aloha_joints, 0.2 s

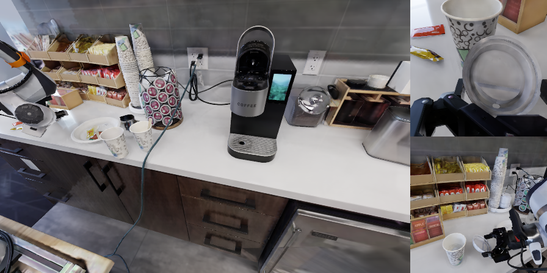R joints 36 27 -4 -128 146 137 17, 512 396 68, 48 75 -45, 83 -55 -3, 88. Camera 57 -590 495, 75 26 -61, 31 -95 -3
[0.633, 0.480, -0.074, -2.239, 2.544, 2.394, 0.298, 0.99]

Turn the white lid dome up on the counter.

[0.675, 0.469, -0.132, -2.262, 2.546, 2.340, -0.106, 1.00]
